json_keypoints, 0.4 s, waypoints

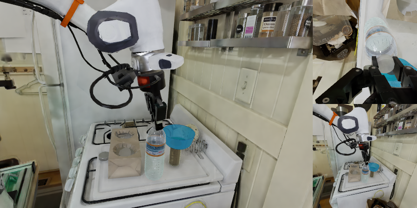R 493 -125 272, 16 -4 -99, 15 99 -1, 28. Camera 265 -541 501, 44 83 -33, 89 -45 5
{"arm": {"points": [473.8, -120.4, 390.0, 489.2, -148.2, 271.8, 496.6, -101.2, 271.3]}}

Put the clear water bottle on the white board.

{"arm": {"points": [479.2, -126.9, 382.0, 497.9, -139.5, 263.7, 500.7, -119.6, 263.7]}}
